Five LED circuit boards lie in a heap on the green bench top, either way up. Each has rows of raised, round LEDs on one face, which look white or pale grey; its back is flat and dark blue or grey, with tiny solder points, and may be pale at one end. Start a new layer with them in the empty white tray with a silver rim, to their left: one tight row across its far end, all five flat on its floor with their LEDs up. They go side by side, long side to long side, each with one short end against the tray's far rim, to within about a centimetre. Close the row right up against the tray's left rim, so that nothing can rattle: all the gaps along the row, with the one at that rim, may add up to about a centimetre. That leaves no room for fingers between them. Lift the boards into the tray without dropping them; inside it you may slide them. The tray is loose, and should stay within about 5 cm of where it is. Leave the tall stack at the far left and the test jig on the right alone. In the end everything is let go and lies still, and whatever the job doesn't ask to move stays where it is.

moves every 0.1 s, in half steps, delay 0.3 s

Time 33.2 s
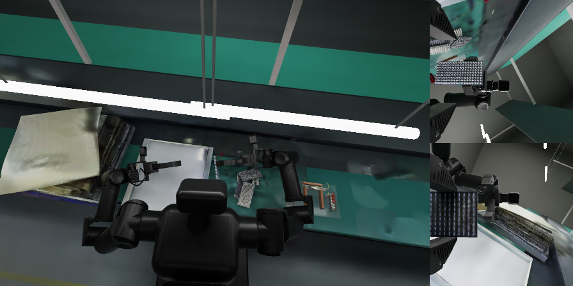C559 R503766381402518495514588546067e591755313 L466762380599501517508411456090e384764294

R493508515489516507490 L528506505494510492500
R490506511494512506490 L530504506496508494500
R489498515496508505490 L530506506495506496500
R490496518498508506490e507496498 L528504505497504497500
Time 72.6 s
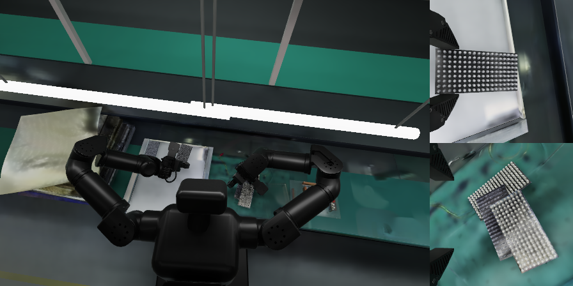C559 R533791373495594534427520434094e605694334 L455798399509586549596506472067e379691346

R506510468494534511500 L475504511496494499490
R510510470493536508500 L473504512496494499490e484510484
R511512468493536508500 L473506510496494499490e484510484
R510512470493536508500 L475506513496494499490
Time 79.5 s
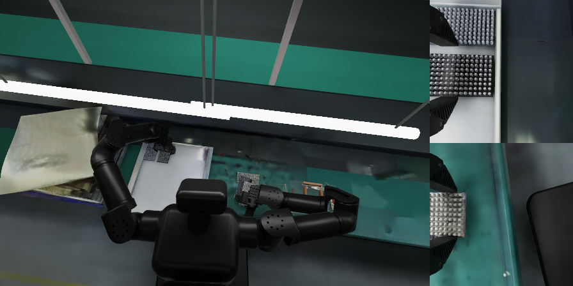C559 R545807344504598521404498527068e620710303 L427812422481597515597521488075e400693360

R497484503 L479502501
R497488503 L490498499
R497490501 L499494497
R497490501 L501490498500500500516
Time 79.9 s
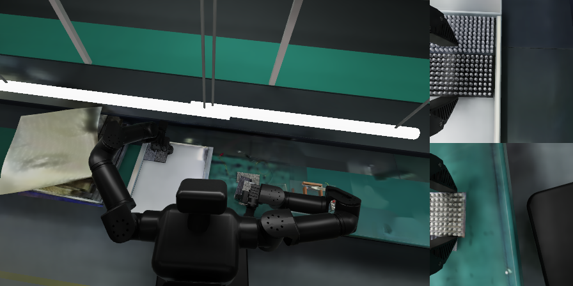C559 R545805344504598521404498527068e620709302 L424812423482597515597520488075e397694359

R497490501 L501488498500500500516
R497490501 L501486498500500500513
R497492501 L503488497500500500506
R497492501 L503488497
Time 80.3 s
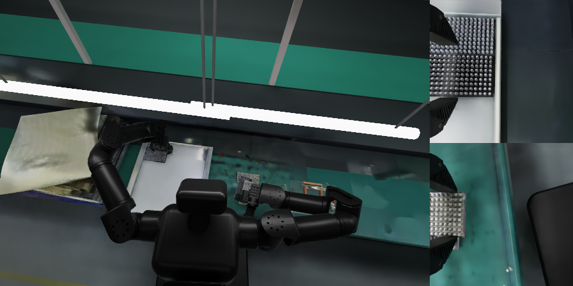C559 R545804344504598521404498527068e620709302 L423811423481597515597520489081e397694359

R499492502 L503490497
R499494502 L503492497
R497494501 L503494497
R497494501 L503492497
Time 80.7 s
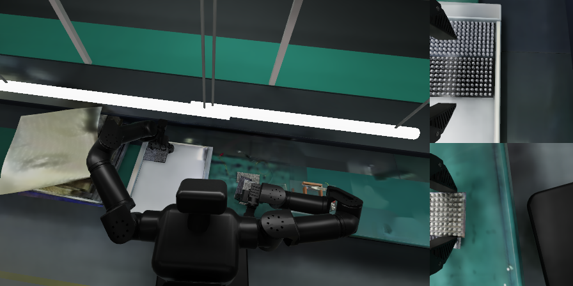C559 R545803344504598521404498527067e621709302 L423808423481597515597521489091e396692358

R497494501 L503492499
R497494501 L503494499
R497494501 L501494498
R497494501 L501494498
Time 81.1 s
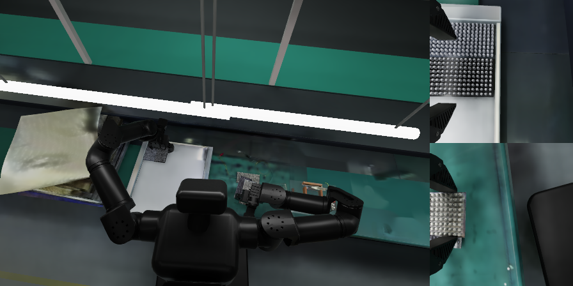C559 R545802344504598521404498527067e621709301 L423807423481597515597521489091e396691358

R499496502 L501494496
R497496501 L503496497
R497494501 L503494497
R497494501 L503494497
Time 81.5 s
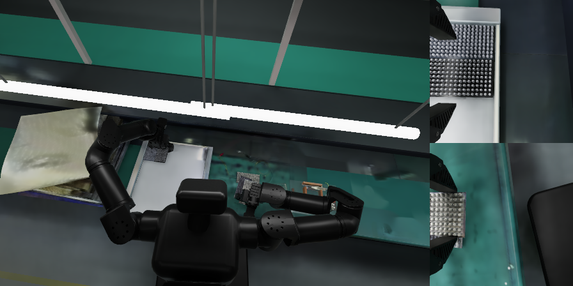C559 R545801344504598521404498527068e621708301 L423806423481597515597521489091e396691358

R499496502 L503494499
R499496502 L501496496
R499496502 L503496499
R500496500 L503494499
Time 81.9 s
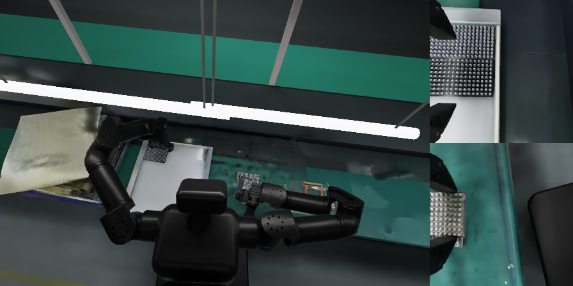C559 R545801344504598522404498527067e621708301 L423805423481597515597521489091e396690358

L503494499
L503496499
hold
hold
